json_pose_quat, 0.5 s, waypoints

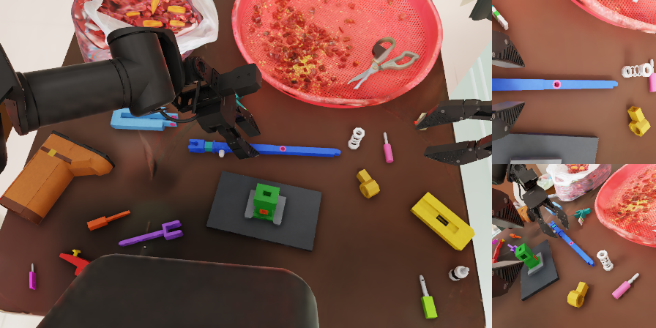R 439 -312 239, 11 76 -64, -60 -47 -65, 44. L 519 -20 38, 2 -48 -88, -100 -5 0, 45. Camera 73 -45 819, 45 4 -89, 9 -100 0
{"right": {"position": [0.439, -0.312, 0.239], "rotation": [0.413, -0.852, 0.311, 0.088], "gripper": 0.044}, "left": {"position": [0.519, -0.020, 0.038], "rotation": [0.172, 0.700, -0.669, 0.181], "gripper": 0.045}}

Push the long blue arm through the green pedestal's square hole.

{"right": {"gripper": 0.045}, "left": {"position": [0.519, -0.028, 0.024], "rotation": [0.171, 0.700, -0.670, 0.180], "gripper": 0.046}}
